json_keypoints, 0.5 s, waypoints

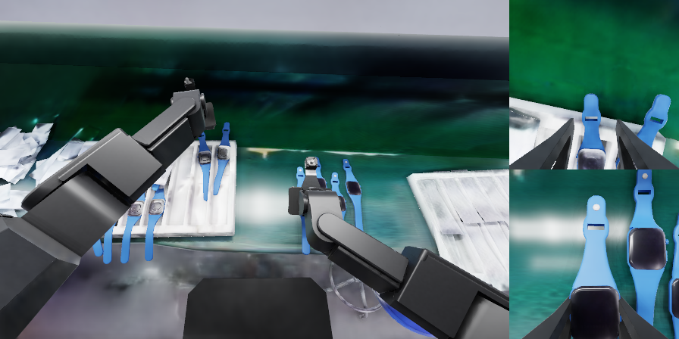R 460 -117 41, 45 -2 -90, -4 -100 0, 38. L 685 183 82, 39 7 -92, 20 -98 0, 42. Base. Camera 220 24 625, 50 -1 -87, -1 -100 1
{"right": {"points": [406.7, -115.2, 148.4, 461.2, -88.1, 40.9, 459.1, -146.5, 41.0]}, "left": {"points": [638.7, 173.7, 192.6, 691.2, 152.4, 82.4, 679.1, 212.8, 82.2]}, "base": [0.0, 0.0, 0.000]}

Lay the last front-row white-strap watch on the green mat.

{"right": {"points": [407.7, -117.1, 147.5, 461.4, -109.1, 40.0, 460.7, -129.1, 40.1]}, "left": {"points": [636.4, 176.5, 188.1, 689.3, 154.4, 78.0, 676.6, 216.7, 77.8]}, "base": [-0.8, 0.5, -0.001]}
